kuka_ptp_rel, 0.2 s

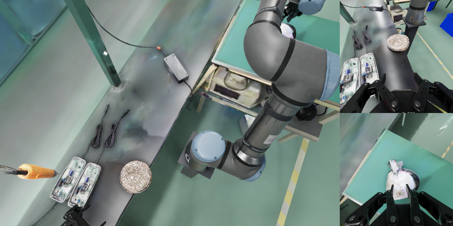R joints -176 -119 -77 -69 93 -33, -70 -1015 180, 7 -9 -99, -80 -59 0, 40. L joints -74 -73 -145 -72 61 126, 264 106 84, -15 -55 -82, -96 27 0, 87. Camera 49 -90 1073, 15 -29 -95, -89 -46 0

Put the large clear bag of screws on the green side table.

R: PTP_REL {A1 -0.06, A2 -0.07, A3 -0.26, A4 1.09, A5 0.76, A6 -1.19}
R: GRIP(81.2)
